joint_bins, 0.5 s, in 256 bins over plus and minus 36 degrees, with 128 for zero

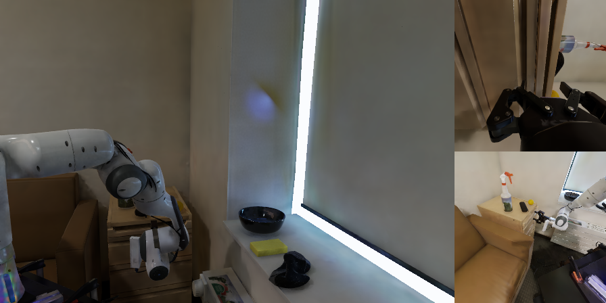R joints -27 85 22 -82 107 112 -85, 715 108 -46, 72 69 6, -3 -5 100, 89. Camera -345 -807 554, 88 45 -16, 46 -89 3

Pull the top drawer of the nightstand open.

137 129 123 134 134 126 131 254
